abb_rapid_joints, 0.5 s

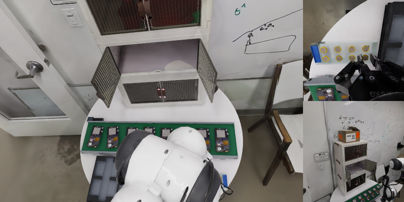R joints -25 54 1 -127 -7 181 -20, 424 -172 55, -1 1 -100, -5 100 1, 30. Camera 166 -185 1166, 50 20 -84, 14 -98 -15
MoveAbsJ [-25.5,54.1,1.4,-127.4,-7.0,180.9,-20.4], vmax, fine, tool0;
g_MoveTo 30.2;

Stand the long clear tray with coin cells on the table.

MoveAbsJ [-25.5,54.5,1.4,-126.8,-7.0,180.9,-20.5], vmax, fine, tool0;
